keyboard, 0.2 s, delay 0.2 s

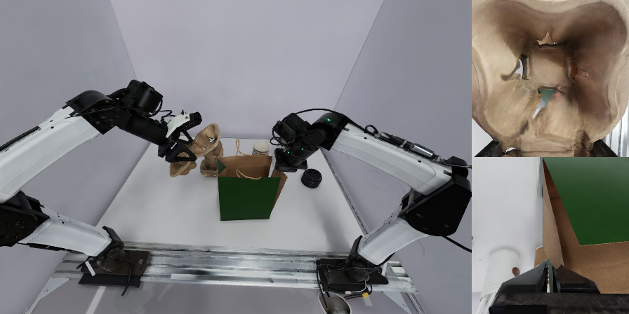R 175 444 428, -15 92 36, -99 -14 -6, 4. L -126 343 405, 70 68 22, 26 4 -96, 70. Camera 696, 2 67 74, 100 -3 0

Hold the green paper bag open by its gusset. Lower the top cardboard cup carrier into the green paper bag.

R> x1 L> d27 r6 w1 i1 e2 l3 x4
